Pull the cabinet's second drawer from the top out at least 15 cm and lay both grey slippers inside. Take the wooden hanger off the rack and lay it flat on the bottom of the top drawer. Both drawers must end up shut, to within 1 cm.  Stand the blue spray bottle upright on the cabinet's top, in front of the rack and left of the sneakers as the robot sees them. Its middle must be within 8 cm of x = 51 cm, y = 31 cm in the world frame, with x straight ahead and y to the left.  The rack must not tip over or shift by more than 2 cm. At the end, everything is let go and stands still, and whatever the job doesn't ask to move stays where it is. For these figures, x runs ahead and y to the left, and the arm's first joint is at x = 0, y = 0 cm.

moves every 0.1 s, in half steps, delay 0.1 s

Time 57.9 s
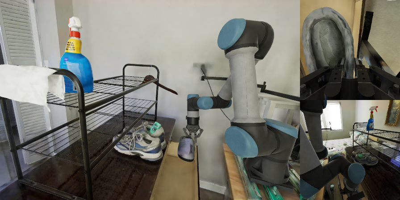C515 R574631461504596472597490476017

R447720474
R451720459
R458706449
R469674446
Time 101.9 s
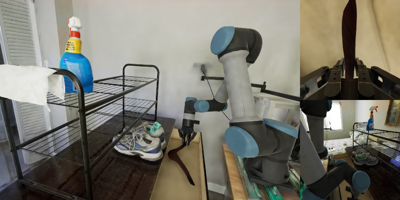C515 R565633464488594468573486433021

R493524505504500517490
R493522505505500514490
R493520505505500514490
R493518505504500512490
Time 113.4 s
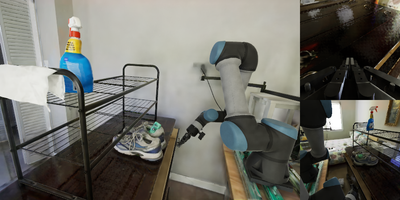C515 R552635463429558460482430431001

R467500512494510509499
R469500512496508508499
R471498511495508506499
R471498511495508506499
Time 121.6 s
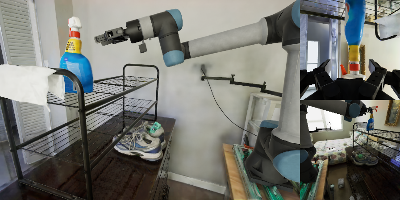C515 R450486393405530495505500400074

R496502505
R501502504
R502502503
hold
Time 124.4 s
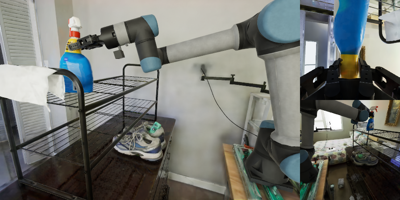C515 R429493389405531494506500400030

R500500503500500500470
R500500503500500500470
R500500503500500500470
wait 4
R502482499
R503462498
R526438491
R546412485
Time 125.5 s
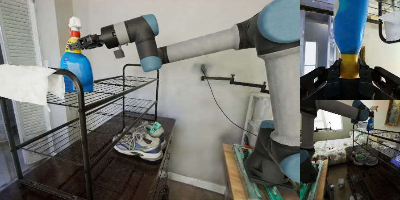C515 R429491390405531494506500400030

R546422485
R538438488
R523460491
R513476493
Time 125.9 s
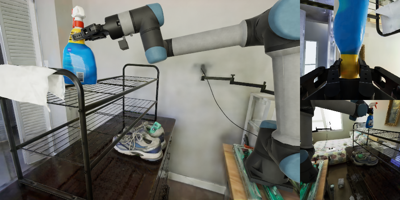C515 R434483388405531494506500400030

R507484495
R505490497
R502494496
R500496497
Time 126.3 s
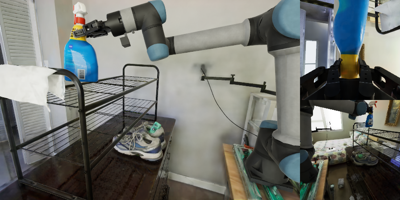C515 R435481388405531494506500400030

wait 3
R509500491
R537496473
R582492446500498500490
R636492415
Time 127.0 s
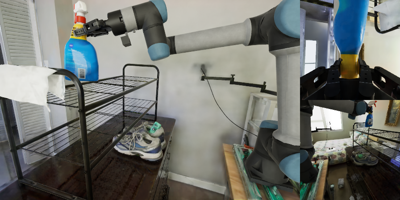C515 R437481386405531494506500400030

R691498388499496498490
R738510369499494498490
R697514394
R719532390
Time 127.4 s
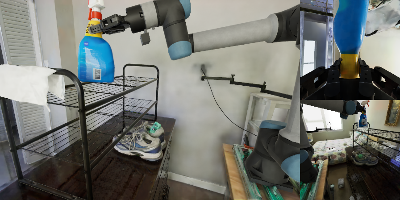C515 R460480373405531492508500400030

R736552390500494500490
R690548416
R706566414
R710580419500496500490
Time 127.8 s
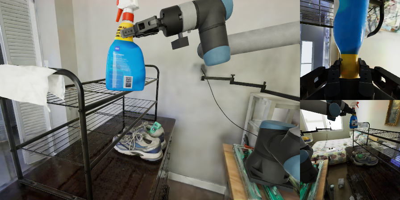C515 R485485361405531490510500401030

R711592423
R692594432500496500490
R650580449
R600558468
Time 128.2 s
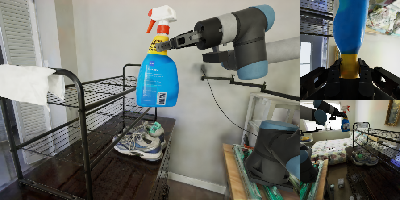C515 R509494352405530489512500401030

R559538483
R529522492
R512512496
R504508499
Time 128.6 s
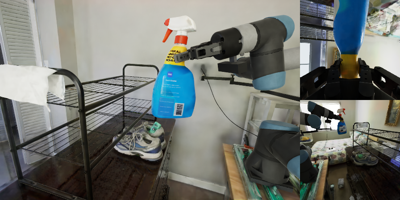C515 R516498350405530488512500401030

R502506499
R500504500
hold
hold
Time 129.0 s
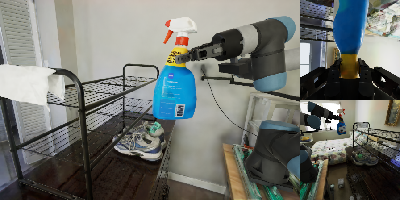C515 R516499350406531488512500401030

hold
R494504502
R481516501500498500490
R461534503
R437558505500496500490
R418584509502494499490
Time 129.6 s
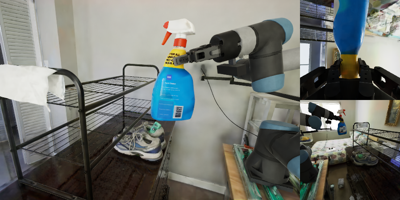C515 R513501350406530488513500401030

R400612512502492499490
R392636513500492497490
R390660515499490498490
R396680513500490500490
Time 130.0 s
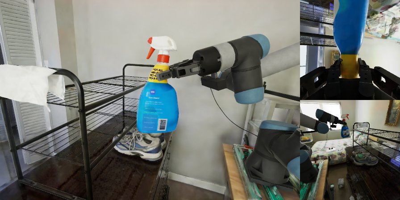C515 R501515351406531485516500401030

R408694512500490500490
R424704510500490500490
R443706509500490500490
R460702506500490500490
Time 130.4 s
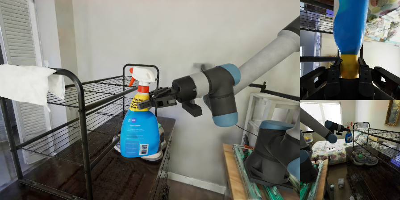C515 R490538352407531481520500402030

R478690503500490500490
R493674500500490500490
R503650500500492500490
R509622499500494500490
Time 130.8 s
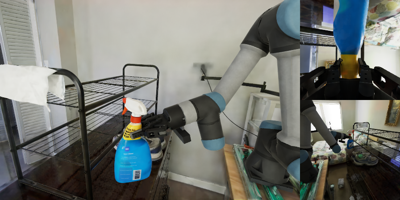C515 R488560352408531477525500403030

R510590500
R507558500
R504534502
R502518503
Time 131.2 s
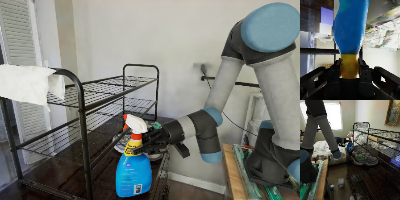C515 R489570351408531475526500403029

R500510503
R500506503
R500504503
hold
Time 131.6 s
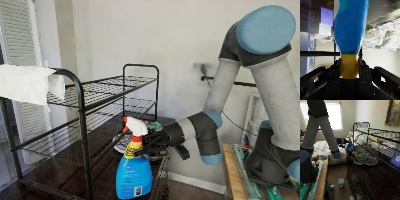C515 R489571352408531475526500403029

hold
hold
R500500500500500500539
R500498500500500500539
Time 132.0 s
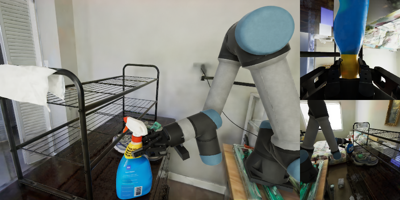C515 R489571352408531475526500403029

R500498500500500500539
R500498500500500500539
R500498500500500500539
R500498500500500500524
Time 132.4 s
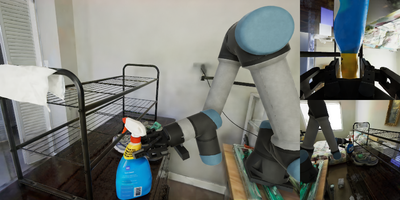C515 R489571352408531475526500403059

R500500500500500500510
hold
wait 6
R527482507500500500505
R554464513500500500505
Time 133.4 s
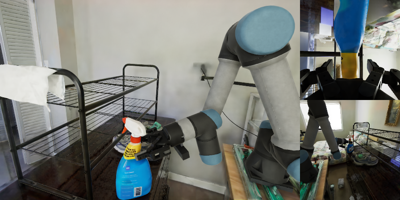C515 R489571352408531475526500403068

R580448522500500500511
R595436526500500500511
R604430529500500500514
R609426528500500500512
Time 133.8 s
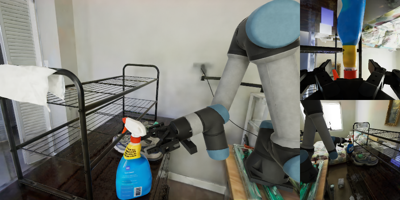C515 R498564355408531475526500403076

R584444521500500500509
R559462514500500500506
R535478507
R517490503
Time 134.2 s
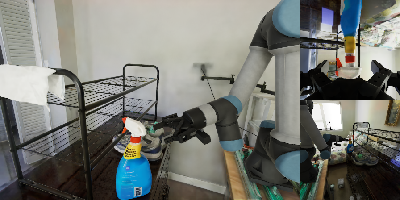C515 R508558357408531475526500403085

R508494501
R504498499
hold
hold
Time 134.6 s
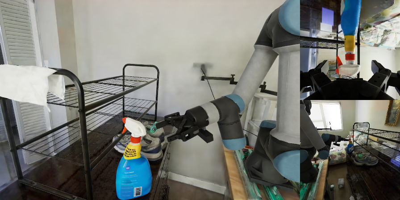C515 R509557357408531475526500403085

hold
hold
hold
hold
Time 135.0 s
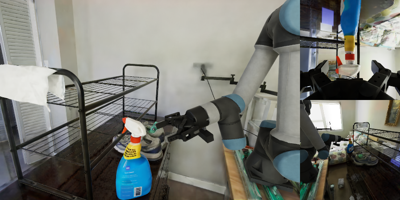C515 R509557357408531475526500403085

hold
hold
hold
hold
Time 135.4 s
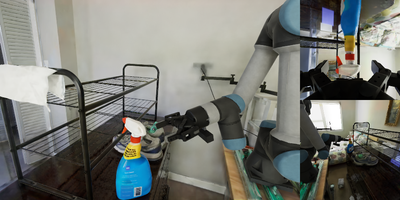C515 R509557357408531475526500403085

hold
hold
hold
hold
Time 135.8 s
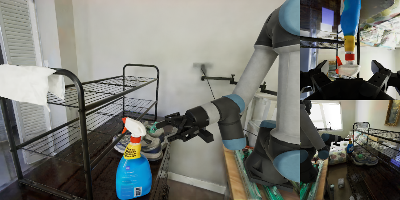C515 R509557357408531475526500403085

done
